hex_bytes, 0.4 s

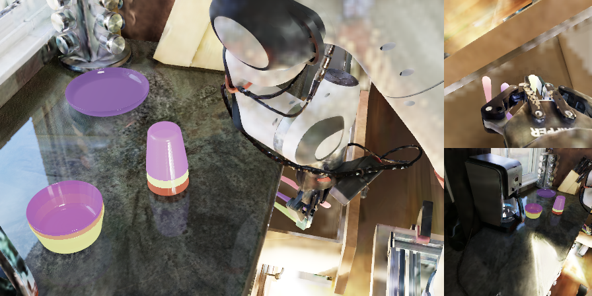R 171 821 804, -6 100 1, -68 -4 -73, 20. Camera 883, 0 62 79, 100 0 0

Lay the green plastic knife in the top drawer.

7FA8038497FC80381FFFF
